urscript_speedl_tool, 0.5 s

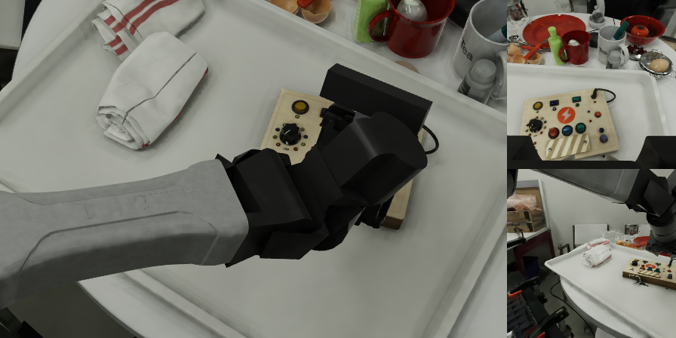R 114 673 392, 39 55 74, 88 0 -47, 36. Camera 817, 0 86 52, 100 0 0

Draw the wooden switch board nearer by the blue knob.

speedl(in_tool([-0.005, 0.027, 0.048, -0.01, 0.02, 0.00]), a=5)
rq_move(131)
